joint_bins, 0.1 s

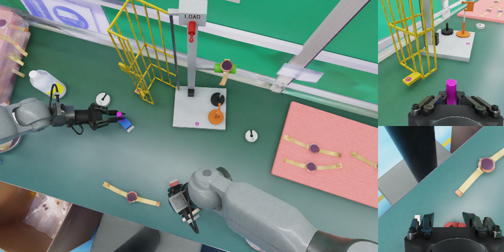R joints 32 40 -100 118 16 -10 -50, 238 -101 55, -26 25 -93, 68 74 1, 55. L joints -11 -27 86 -89 -60 -11 20, 480 170 62, 40 -74 -54, -88 -47 0, 17. Camera 295 -137 997, 23 7 -97, 28 -96 0

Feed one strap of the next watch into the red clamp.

123 133 133 119 137 137 128 160 128 128 128 128 128 128 128 0
